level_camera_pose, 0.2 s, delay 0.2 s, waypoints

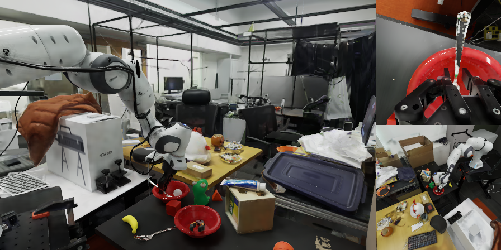R -120 529 954, -31 94 10, 33 1 94, 28. Camera 573, 0 21 98, 100 0 0
R470632489469594510533501594028

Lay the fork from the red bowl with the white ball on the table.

R470632489468594511533500595017
